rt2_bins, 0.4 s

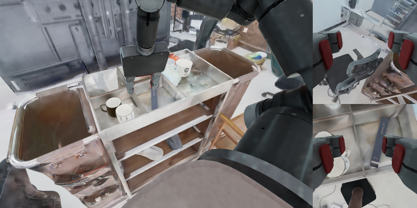R 476 -386 523, 39 -22 -90, -50 -87 -1, 90. L 342 496 709, 94 0 -35, 12 -94 33, 106. Base. Head -45 45. Camera 57 -56 952, 50 -50 -71, -71 -71 1

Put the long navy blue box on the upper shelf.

0 125 72 106 137 146 90 98 128 128 128 128 128 128 0 128 128 128 128 128
